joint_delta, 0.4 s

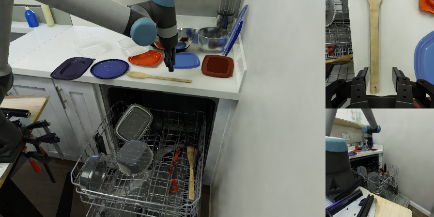R joints -171 -62 89 -127 -82 -154, 652 279 78, 14 17 -98, 26 94 20, 36. Camera 564 -537 521, 4 76 -65, 100 -6 -1

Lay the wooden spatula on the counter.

R500497498502500500499
